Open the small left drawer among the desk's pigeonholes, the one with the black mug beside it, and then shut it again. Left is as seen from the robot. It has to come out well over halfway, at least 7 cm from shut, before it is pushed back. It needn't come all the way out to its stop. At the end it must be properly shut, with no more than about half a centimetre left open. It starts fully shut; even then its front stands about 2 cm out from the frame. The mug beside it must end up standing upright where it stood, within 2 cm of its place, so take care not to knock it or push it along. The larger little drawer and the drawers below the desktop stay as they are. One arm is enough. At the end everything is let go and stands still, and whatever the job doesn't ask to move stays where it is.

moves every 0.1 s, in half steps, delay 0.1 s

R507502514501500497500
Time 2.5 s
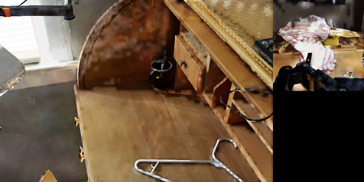C536 R443591333494599510478489597088e327513326

R517506527500500496500
R529510550500500491500
R536514560502500490500
R538514564502502487493
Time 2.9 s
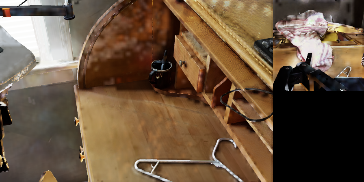C536 R447592340499600510477490597088e328512325

R536514560501502488493
R535512563501500488492
R536514565502500490500
R537514562503500489495
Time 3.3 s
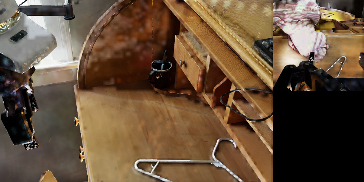C536 R454595352508599511477491597079e332510325

R537514562501502488500
R535512563501502488495
R535512563501500488500
R537512562503500489495
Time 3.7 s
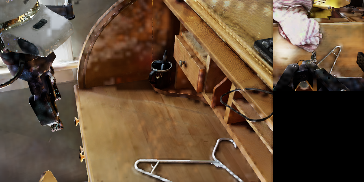C536 R462597365516598511477493597074e339507327

R537512562503500489500
R536512565502500490495
R538512564501502488500
R537512562501502488494
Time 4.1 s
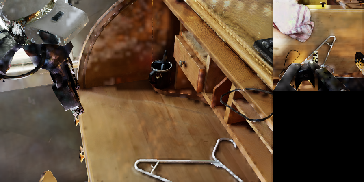C536 R469599378524596513476493597068e346504330

R537514562501500488500
R538512559501500488494
R539512561501502488500
R538512559501502488500
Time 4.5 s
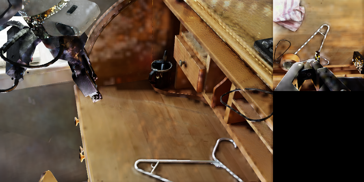C536 R477602391532594514476494597062e356502335

R539512561501500488500
R539512561501500488494
R538512559501502488494
R538512559501502488493
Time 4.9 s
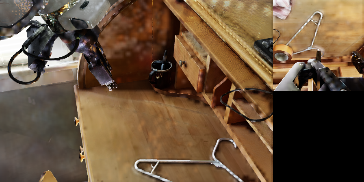C536 R484604403539591515476495597057e366501340

R540512560501500488500
R540512560501500488495
R539512561501502488500
R539512561500502487495
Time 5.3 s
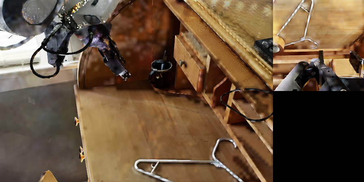C536 R492606416547587516476496597051e377502345

R540512563500500487500
R541512562501500488495
R539510561501502488500
R539510561501502488500
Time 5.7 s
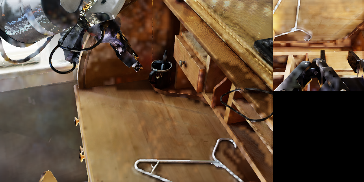C536 R499609428554583516475497597045e391505347

R538510564502502487500
R541512562502500487500
R541512562500500487500
R535510558501502488500
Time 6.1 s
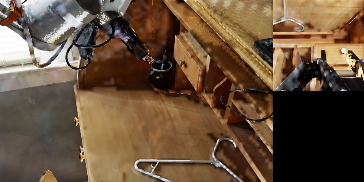C536 R507611441560578517476498597044e403510350

R530508550502502490500
R524506537500500491500
R515504519
R512502519
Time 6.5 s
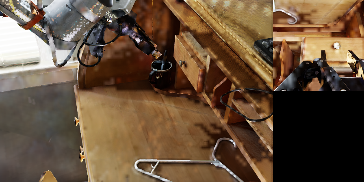C536 R512613450565574517476499597044e411515355

R512502519501500497500
R514504522500500496500
R511506517
R508500511500500496500
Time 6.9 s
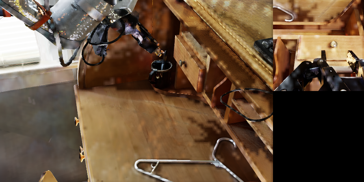C536 R514614453567573517476500597044e413517356

R508500511
R507504514
R510504515501502497500
R508502511
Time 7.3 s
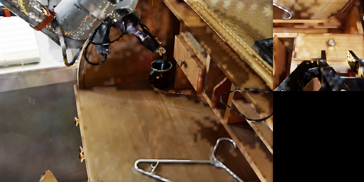C536 R516614456568572517476500597044e415519358

R503502505
hold
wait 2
R513512502
R522524504
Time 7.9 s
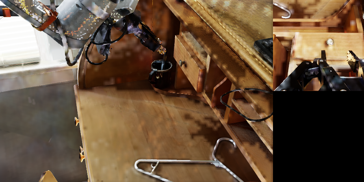C536 R516614457569571517477500597044e416520359

R537540510
R540544513500498500500
R543544514
R545544513
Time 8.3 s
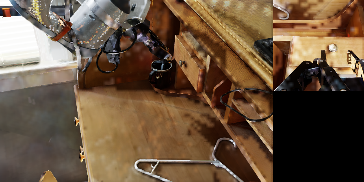C536 R523622458568571516477500597044e422526361

R538536512
R531528511
R518516509
R514510506
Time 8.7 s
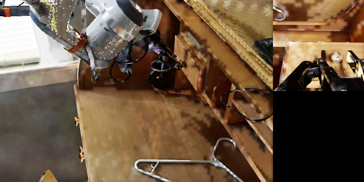C536 R530630460568571517476500597044e427534364

R507508505502498499460
R506504503502498499460
R503502501500498500460
R503500501500500500467
